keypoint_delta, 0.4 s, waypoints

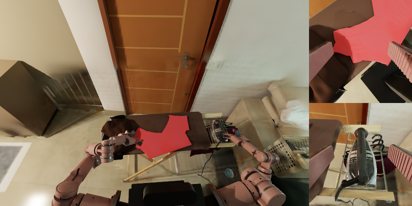R 570 1018 536, -10 57 81, 99 0 12, 81. L -124 941 444, 35 82 46, 80 0 -60, 81. Camera 1129, 0 78 63, 100 1 0

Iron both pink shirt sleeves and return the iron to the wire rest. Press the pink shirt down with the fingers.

R500499500505502500495502500 L501502500495500503501500497
